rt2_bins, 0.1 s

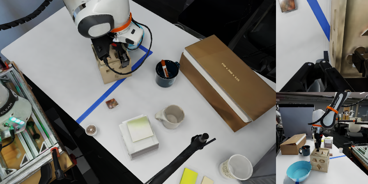R 481 -94 131, 0 0 -100, 27 96 0, 48. Camera 219 -544 842, 28 36 -89, 79 -61 0

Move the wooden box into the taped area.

0 128 128 127 128 128 128 116
